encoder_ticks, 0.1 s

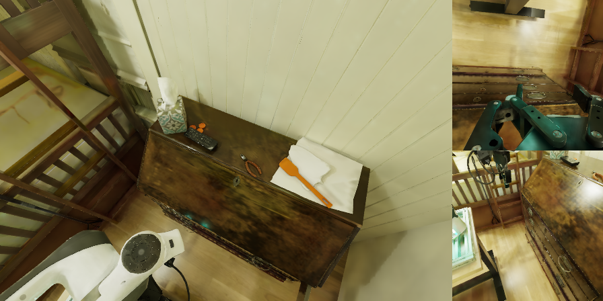R joints -2 -26 -15 -149 7 118 -21, 356 -66 271, -7 23 -97, -3 97 24, 76. Camera 425 -304 1021, 47 20 -86, 39 -92 0
2020,1756,1878,352,2130,3385,1809,76

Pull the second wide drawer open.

2022,1918,1744,376,2250,3486,1577,76
